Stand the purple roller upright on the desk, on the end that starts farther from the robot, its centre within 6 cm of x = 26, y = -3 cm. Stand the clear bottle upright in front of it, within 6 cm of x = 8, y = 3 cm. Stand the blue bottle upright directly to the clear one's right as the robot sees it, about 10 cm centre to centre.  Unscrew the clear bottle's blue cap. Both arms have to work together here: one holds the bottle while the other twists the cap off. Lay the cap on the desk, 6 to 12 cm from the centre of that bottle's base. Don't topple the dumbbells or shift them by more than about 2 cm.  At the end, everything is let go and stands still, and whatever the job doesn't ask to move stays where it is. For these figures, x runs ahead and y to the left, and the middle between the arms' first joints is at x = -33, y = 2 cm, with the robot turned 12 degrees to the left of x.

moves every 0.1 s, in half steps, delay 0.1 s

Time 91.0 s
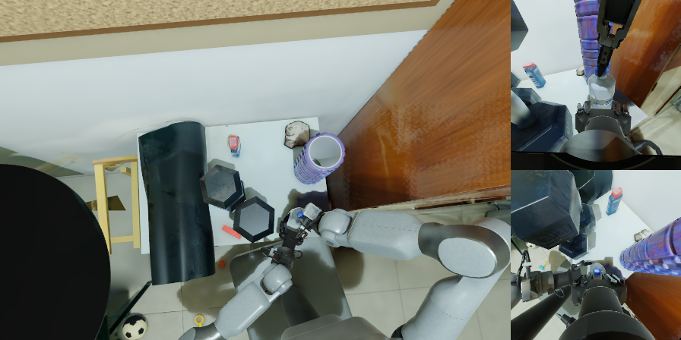C581 R540814258480597514556500583023e609667238 L542841261533554577592500460066e449796148

L502498499500500500460
hold
hold
R500502500500494500490
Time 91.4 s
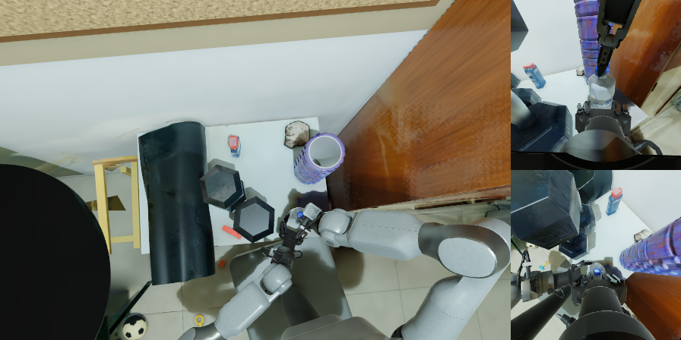C581 R540814258480597514556500583023e609667238 L541841261533554577592500460066e448795149

R499502498500486500490 Le485488518
R499500498500466500490 Le483486522
R500500500500450500490
R500500500498432501490
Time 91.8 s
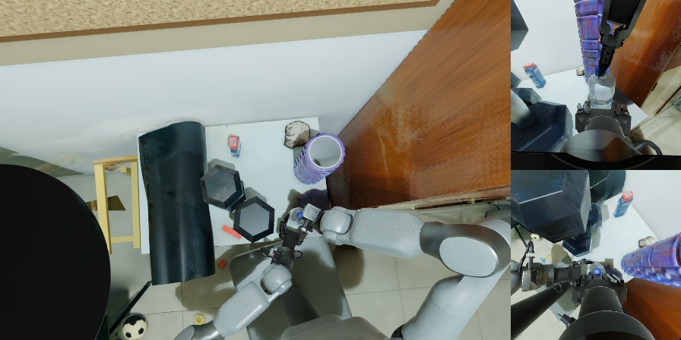C581 R540814258478597509535499594023e610667238 L541841261533554577592500461066e447794150

R500498500498418501490
R501498502498414501490 Le486486523
R501500502500412500490 Le482484525
R499500503500410500490
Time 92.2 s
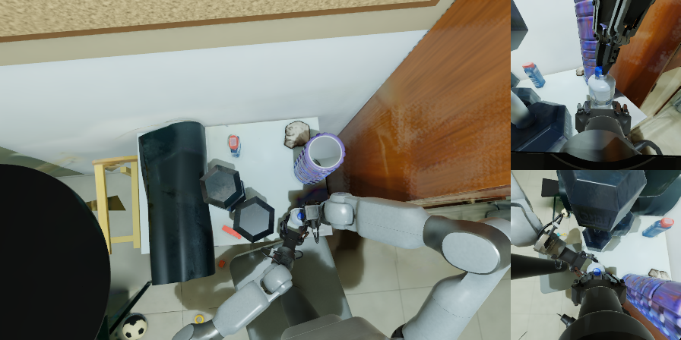C581 R541814257476597494472500596023e611668239 L542840261533554577592500460066e446793152

R498500501500410500490
R499498503500410500490e478520518
R501496502502408499490e483526522 Le486486520
R498496504500414500490 L497500502e484484524
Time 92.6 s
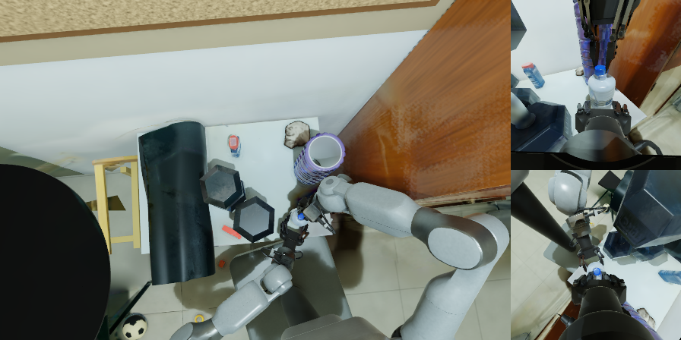C581 R542813257486597480418500557023e605670241 L543841260534554577592499460066e445792153

R497496502500416500490 L495500503
R497496502502430499490 L497502502
R498492501502444499490e498524515
R496484505502462499490e515522514
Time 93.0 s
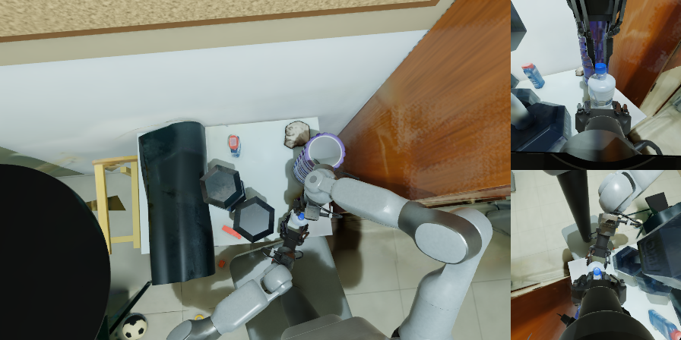C581 R542811258498597477400500508023e602673244 L542841261534554577592500460066e443791156

R491478508501476502490 Le488486519
R477482528504478502490 Le488486519
R468488547508476502490
R457516556511474503490e485550530
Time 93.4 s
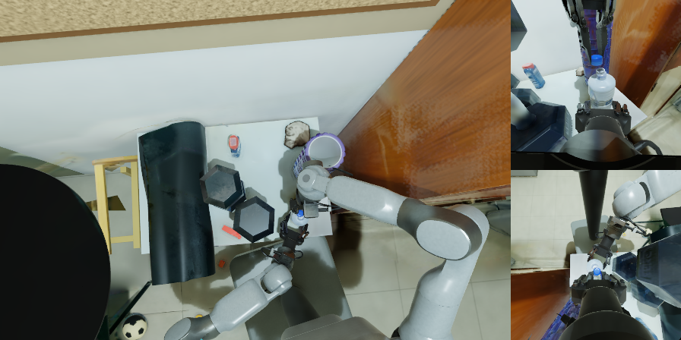C581 R539807263501598479400499490023e601678247 L542841261533554577592500460066e442789157

R456540555511472503490e485572542
R459580541508470505490
R468606536509468504490 Le490488515
R486624520510468501490 Le489488516
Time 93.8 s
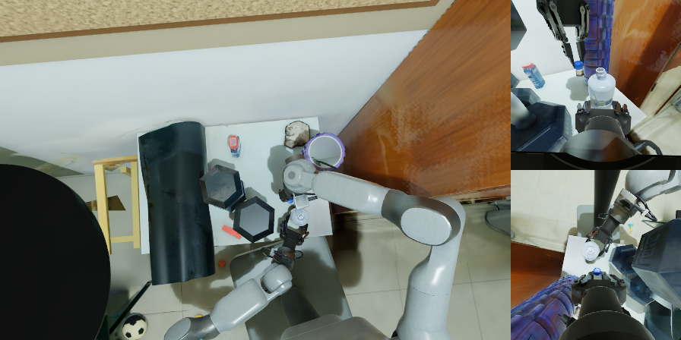C581 R531820275502599489405498468023e598690253 L542841261533554577592499461066e442789158

R497626511510468501490e494602532
R505620501505478501490e502600527
R505614492499488503490
R506592494
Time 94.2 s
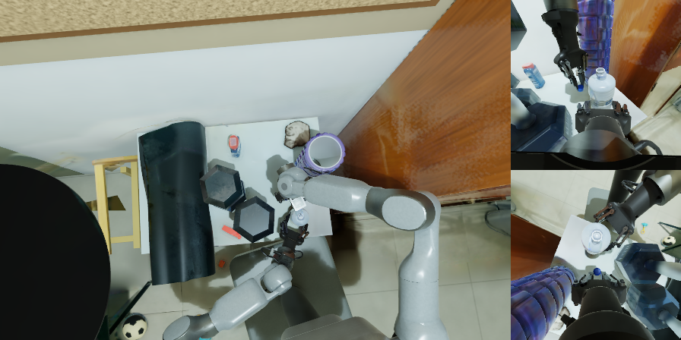C581 R531843278502600496412499452023e595706258 L542841261533554577592500460066e441788159

R506572494
R501548495 Le491490512
R502536496 Le492490514
R501522497
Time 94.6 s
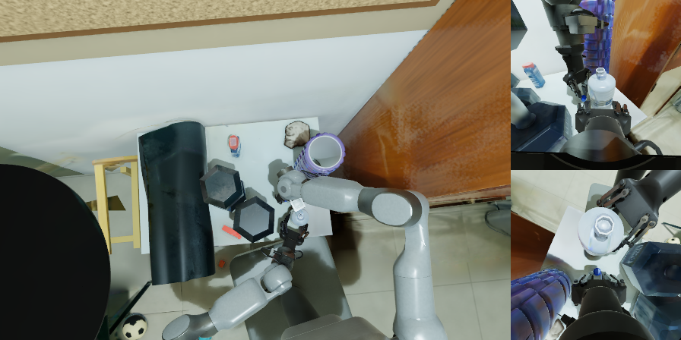C581 R531853278502600495412499452023e593714259 L542841261533554577592500460066e441787160

R501516497
R501508497
R501504497e505510501
Re507508500
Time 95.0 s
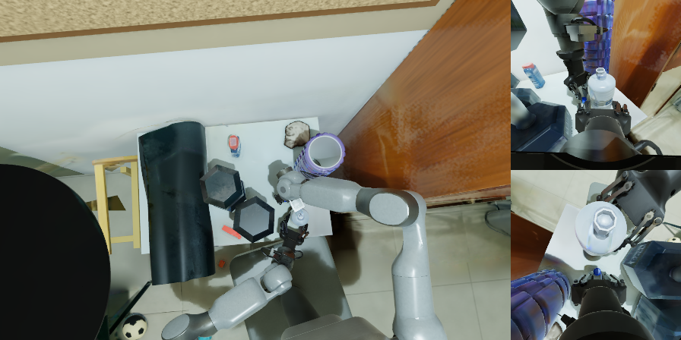C581 R531854278502600495412500452023e593716259 L542841261533554577592500460066e440787161

R500504496
R502504496
hold
hold
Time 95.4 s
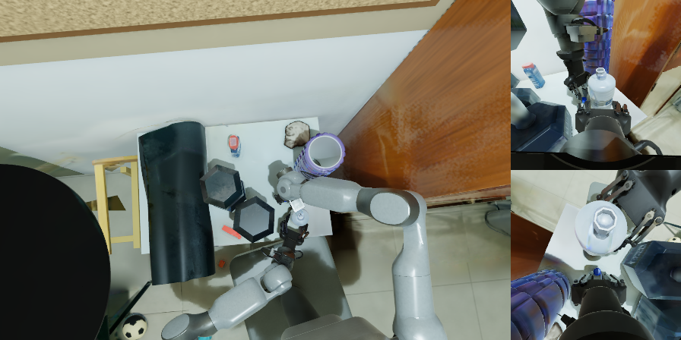C581 R531855278502600495412499452023e593717259 L542841261533554577592500460066e440787161

hold
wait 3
R498498501500498500540 L500500500500500500524
R500498500500498500540 L500500500500500500524
R500500500500500500540 L500500500500500500521
